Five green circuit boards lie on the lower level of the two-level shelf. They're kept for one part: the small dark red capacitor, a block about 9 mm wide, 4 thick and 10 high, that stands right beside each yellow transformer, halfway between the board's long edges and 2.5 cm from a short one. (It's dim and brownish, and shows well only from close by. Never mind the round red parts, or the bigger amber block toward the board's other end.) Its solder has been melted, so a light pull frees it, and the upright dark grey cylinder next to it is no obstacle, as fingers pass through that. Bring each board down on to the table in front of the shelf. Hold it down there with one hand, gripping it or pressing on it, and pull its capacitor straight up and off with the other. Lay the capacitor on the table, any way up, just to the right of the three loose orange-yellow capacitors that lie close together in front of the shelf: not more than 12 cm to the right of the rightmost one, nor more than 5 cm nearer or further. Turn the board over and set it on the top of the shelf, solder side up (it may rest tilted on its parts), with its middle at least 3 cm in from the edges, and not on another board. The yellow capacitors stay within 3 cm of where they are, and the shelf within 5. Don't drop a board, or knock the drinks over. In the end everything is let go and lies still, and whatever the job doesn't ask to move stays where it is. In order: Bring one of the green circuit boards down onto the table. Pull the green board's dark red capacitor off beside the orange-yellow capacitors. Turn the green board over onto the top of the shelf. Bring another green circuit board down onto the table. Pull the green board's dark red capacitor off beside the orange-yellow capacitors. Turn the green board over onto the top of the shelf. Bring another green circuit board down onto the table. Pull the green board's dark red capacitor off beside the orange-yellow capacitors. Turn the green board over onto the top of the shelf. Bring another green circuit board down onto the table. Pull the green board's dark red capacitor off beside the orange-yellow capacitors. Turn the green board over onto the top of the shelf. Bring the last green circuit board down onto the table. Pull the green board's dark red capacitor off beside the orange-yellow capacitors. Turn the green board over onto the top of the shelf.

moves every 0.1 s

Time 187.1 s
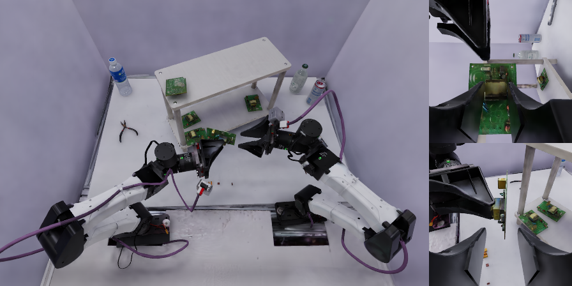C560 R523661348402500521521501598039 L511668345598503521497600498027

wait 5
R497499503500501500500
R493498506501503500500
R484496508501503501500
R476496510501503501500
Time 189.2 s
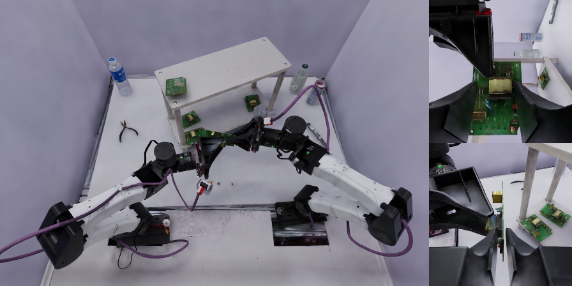C560 R514662350402503521521502598009 L510667346598503522497600498046

R501499502501499499492 L491513488496500504500
R503501506502498496492 L485516480494500504500
R517501517509502489492 L479521474488500502500
R531504527515506482492 L476529472481499500500
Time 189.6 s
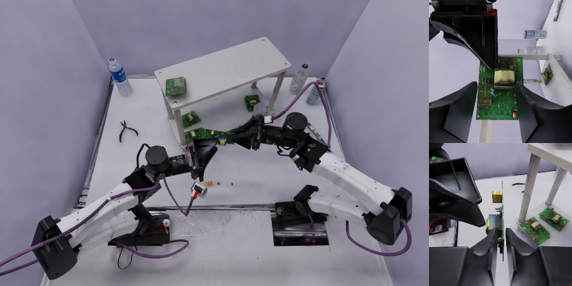C560 R515659352402504519519497598009 L505663341597500524501600499046

R552501539526513473492 L477548482465496497494
R565495543535516468492 L479566493450494495494
R574484544542518466492 L482579504439492494490
R577479544545519465492 L481586510434490493494
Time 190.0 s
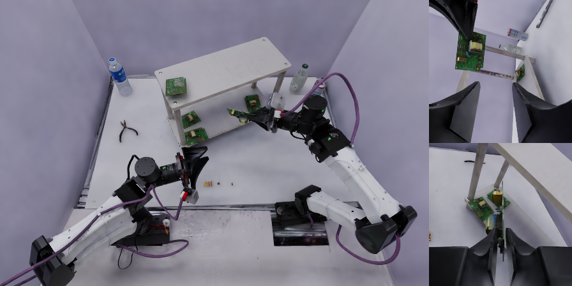C560 R533651367411516542532458585009 L497672339595500530512593465038

R577477545545520464492 L479582510434489491490
R576474548545521464492 L480578507435491490494
R579470550546524463492 L481574505436491489491
R581465552547527463492 L483572504437493488494
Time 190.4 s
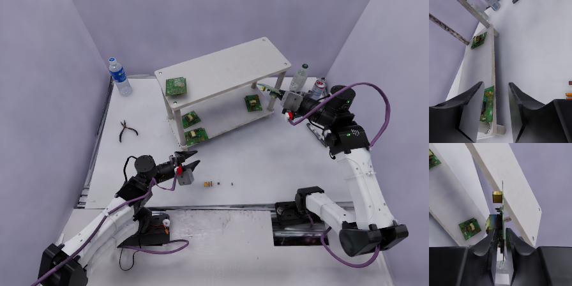C560 R557641381429516568529418549009 L489690346589511544530559425028

R571464556546530465492 L483572502440493488490
R559460560546531467492 L482570502443492488494
R526476567538526474492 L486558498456494491495
R502493572529523480492 L490546494467496493500
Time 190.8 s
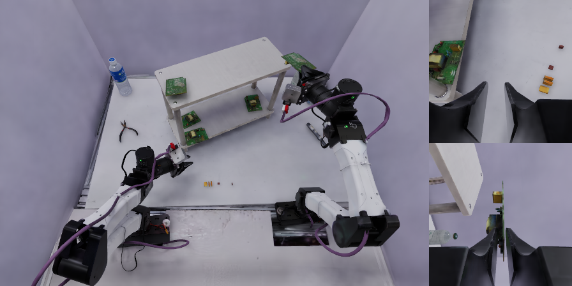C560 R570632399450503587509401508009 L481709352583528548546513412020

R481508570517514487492 L498528488481501495500
R476513566510509493492 L502515486490503496500
R486511552506508497492 L504511485494505497500
R490501540507506499492 L504511485494505497500
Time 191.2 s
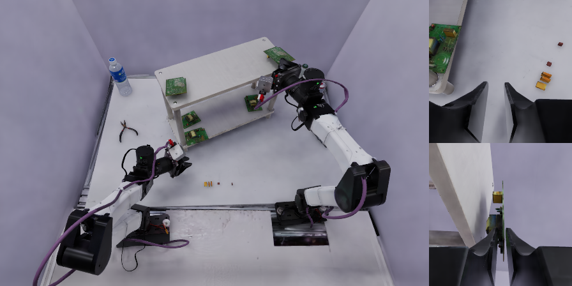C560 R560645420454507589500400508009 L480711353583530547548504413019

R495492524508504500492 L504512485495505498500
R497490513507503500492 L503512485494504498500
R502489505506503500492 L503512486495504499500
R503488502505503500492 L502509490496503499500
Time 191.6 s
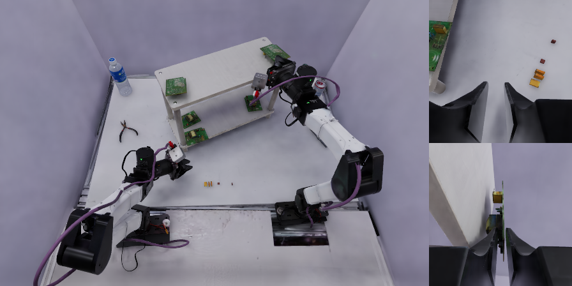C560 R558646425455506589500400506009 L481713350585530544546501411019

R503488501505503500492 L501505494
R503489501505503500492 L501502498
R503490501504503500492 L500501500
R503491501504503500492
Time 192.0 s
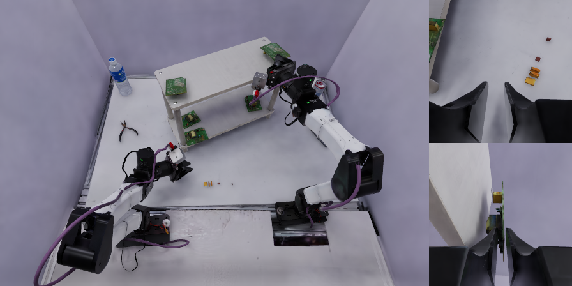C560 R558645425455504589500400505009 L481714349586531542544499410019

R503492501503502500492
R502494501
R502496501
hold
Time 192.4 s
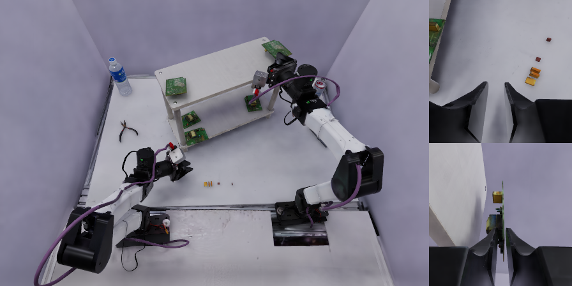C560 R558643425456502590500400502009 L481714349586530542544499410019

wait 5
R500501500500500500492
R498502500501500500492
R496506500
R495511500
R494517499
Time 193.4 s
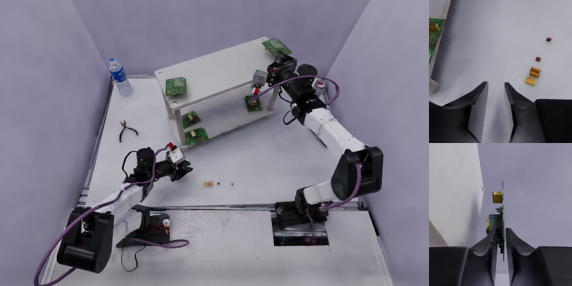C560 R558642425457499590500400500009 L481714349586531542544499410019

R494523498
R496525499497500499492
R498522499496500499492
R498517499496500499522
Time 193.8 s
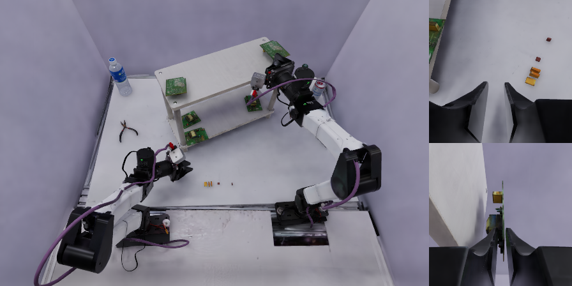C560 R557644425456500590500400500010 L481714349586531542544499410019

R498516498497500499522
R500517494496500499520
R501520491495500499500
R507523476492499499500
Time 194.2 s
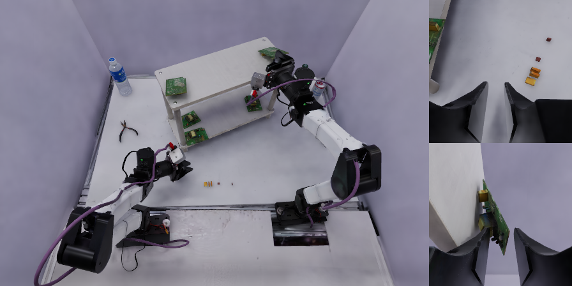C560 R557645425457499590500400499030 L481714349586531542544499410019

R514523461491499499500
R517524445488497501500
R516529439484495502500
R496550443471489507500
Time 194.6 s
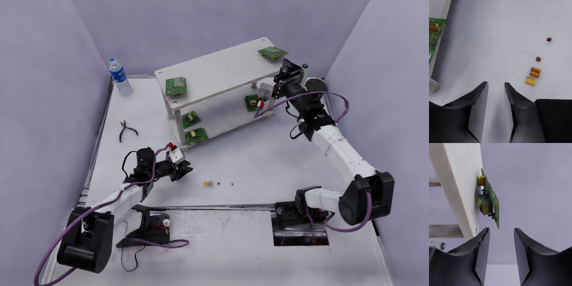C560 R561641410455499589501400499030 L481714349585531542545499410019

R474572448458483510500
R450588453446476513506
R435594453440472515506
R428584450440469516507
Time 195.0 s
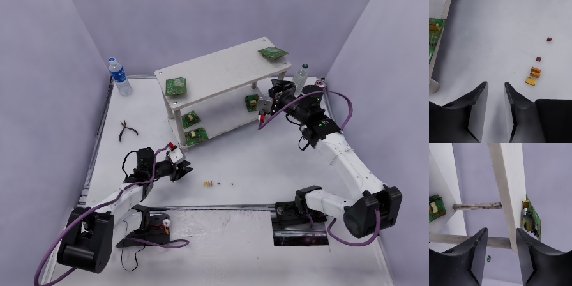C560 R549656398436522574508407535036 L481714349585531542545499410019

R427574449442469517500
R428569448443469517505
R429566446444469517500
R430560446444468517506
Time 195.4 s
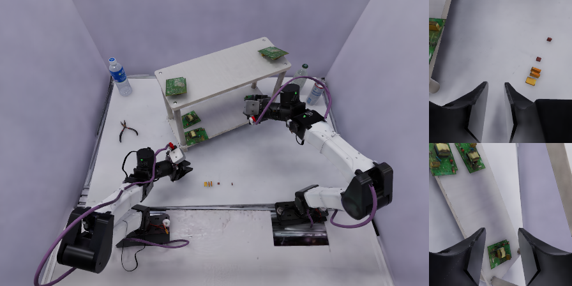C560 R528674388415538537504435576041 L481714349585531542545499410019

R431555446445468518500
R433550449447468517506
R435547449449469517500
R440544460456474512500
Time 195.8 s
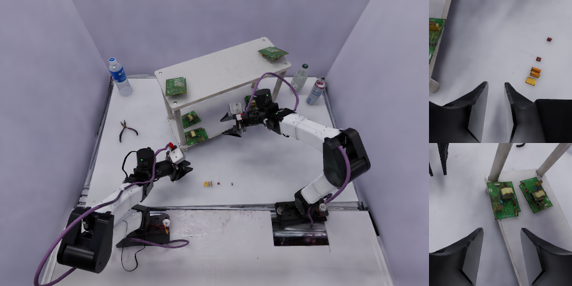C560 R507693378406533495487477596047 L481714349585531542545499410019

R446540472462479508500
R453529493475487503500
R459520509484492500500
R463512518490495498500
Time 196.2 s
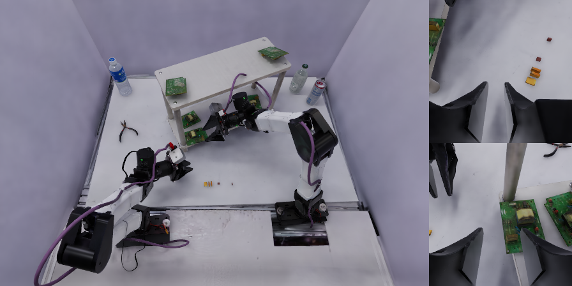C560 R491704381406526479477495597047 L481714349585531542545499410019

R465510520492496497500
R474512511492497496500
R483516502490497495500
R495517492489498494500
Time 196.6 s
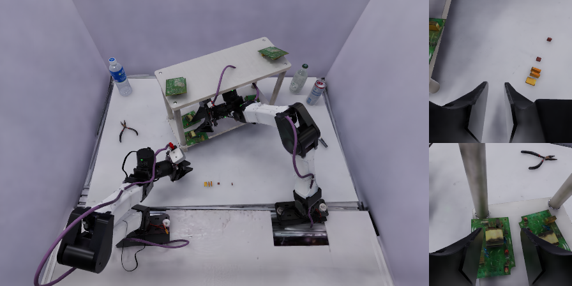C560 R481703389406524477475492596047 L481714349585531542545499410019

R500515489489498494500
R504514487490498494500
R504514486490498494500
R504514486490498494500
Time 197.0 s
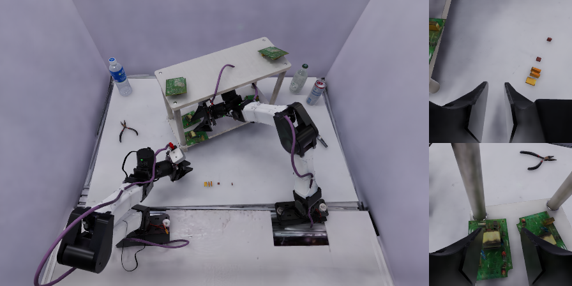C560 R480703390406524477475493596047 L481714349585531542545499410019

R505515486490498494500
R504514487491498495500
R504511489492499496500
R503507492494499498500
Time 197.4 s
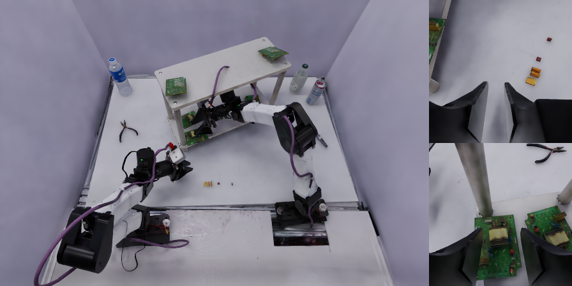C560 R481706388407527475474499597047 L481714349585531542545499410019

R502503494496499499500
R502503495
R502502496
R501502497
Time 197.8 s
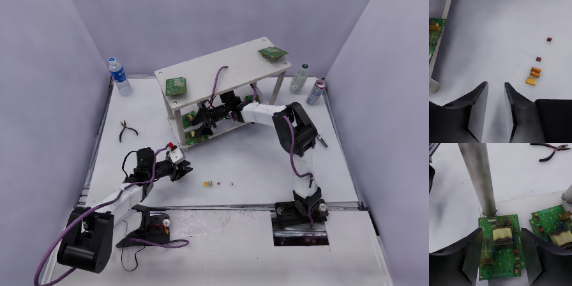C560 R481706387407527474473502596047 L481714349585531542545499410019

R501502498
hold
hold
hold
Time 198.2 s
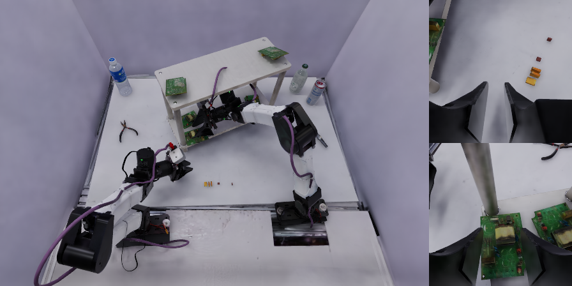C560 R482707386407527473473503596047 L481714349585531542545499410019

R500498501
R500498501
R500498501
R499498501
R499498501
R499498501
R500501501502500499500
R500505501502500497500
R499510501502500495500
R498515501502500492500
R495516504503500491500
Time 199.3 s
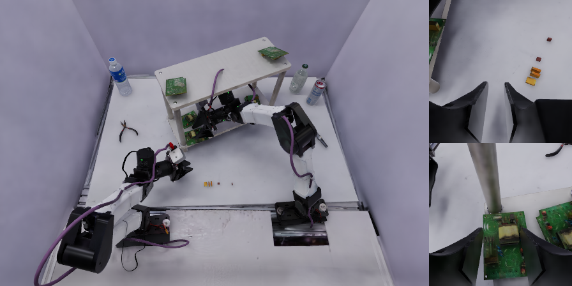C560 R481709385409530472472504596047 L481714349585531542545499410019

R493516506504501491500
R493512508503501493500
R495508507503501495500
R496504508503501496500
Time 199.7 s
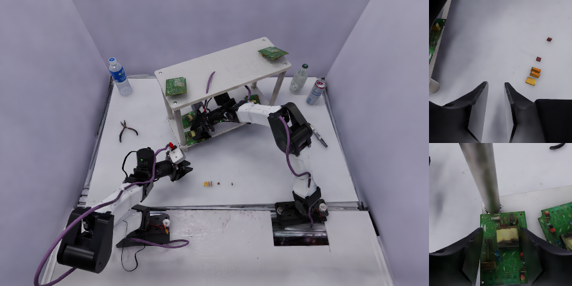C560 R480712385411534471471504596047 L481714349585531542545499410019

R498502508503502497500
R498501507502502498500
R499501507502502498500
R499501507
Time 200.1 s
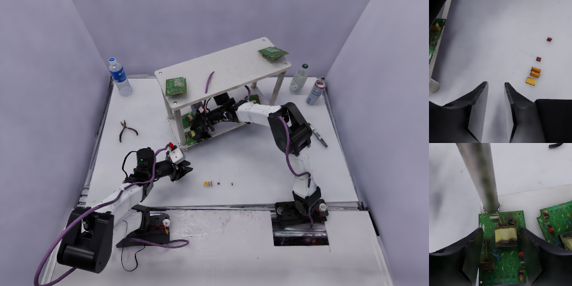C560 R479712385411536472471503596047 L481714349585531542545499410019

R499501506
R499501504
R500502502
hold
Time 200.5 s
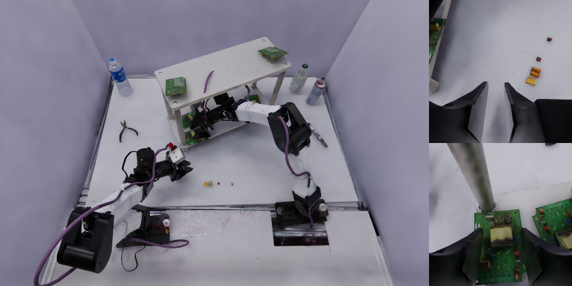C560 R479712387411537474473502596047 L481714349585531542545499410019

hold
hold
hold
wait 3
R500499500500499501465
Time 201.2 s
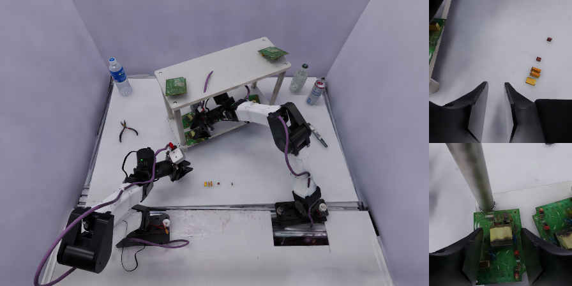C560 R479713387411537474473502596042 L481714349585531542545499410019

R500499500500499501465
R500499500500500501474
R500499500500500501485
R500499500500500501485
R500499500500500500485
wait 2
R500499499
hold
R501495499
R501490498499500500490
R504484496500500501490
R507477493
R520475482502501502490
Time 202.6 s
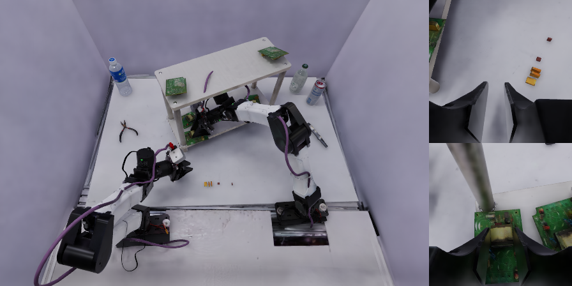C560 R480712386411538474473503596028 L481714349585531542545499410019

R532473472503502503490
R543475462505506505490
R545476464508509507490
R544496471508513507490 L500498500
